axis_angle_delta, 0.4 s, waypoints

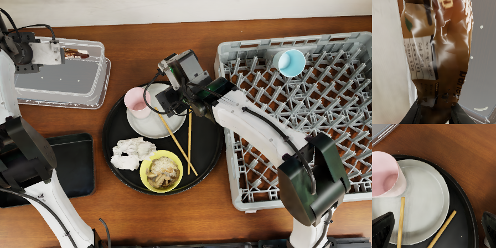R 425 43 141, 50 31 -81, 56 -83 3, 93. L 549 428 158, 56 -4 -83, -83 1 -56, 26. Camera 32 28 894, 36 -1 -93, -4 -100 -1

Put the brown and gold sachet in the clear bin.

right position: -0.4 6.7 -0.4; rotation: -0.22 0.46 0.86 6.7; gripper: 9.3
left position: 1.7 1.2 -6.9; rotation: -0.49 -0.42 -0.76 0.4; gripper: 2.3
